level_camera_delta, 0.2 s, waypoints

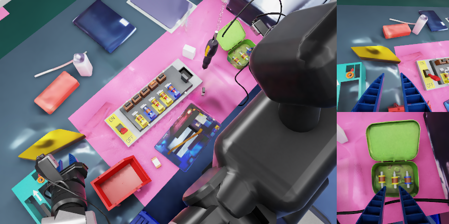R 337 1057 631, -31 87 39, 79 1 61, 25. L -321 930 162, -32 63 70, 82 -19 54, 31. Camera 1150, 0 94 33, 100 0 0

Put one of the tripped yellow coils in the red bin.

R500500500500500500501 L512497529521500497499
